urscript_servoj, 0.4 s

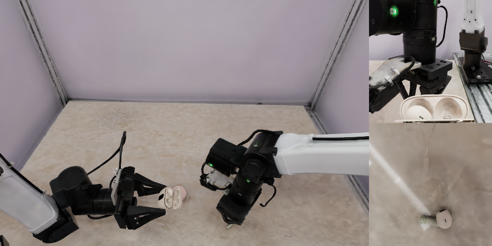R joints 58 98 67 -53 -1 5, 171 -124 73, 4 9 -99, 80 -60 -2, 47. L joints -52 95 16 83 36 -2, 141 57 174, 3 -100 5, -100 -3 0, 53. Camera -146 -6 657, 75 2 -66, 3 -100 0
servoj([1.0146, 1.7174, 1.1730, -0.9243, -0.0119, 0.0823]) # right
rq_move(119) # right
servoj([-0.9069, 1.6649, 0.2721, 1.4537, 0.6278, -0.0337]) # left
rq_move(102) # left

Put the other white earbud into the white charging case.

servoj([1.0193, 1.7180, 1.1705, -0.9443, 0.0112, 0.0942]) # right
servoj([-0.9039, 1.6742, 0.2732, 1.4557, 0.6280, -0.0378]) # left
rq_move(132) # left
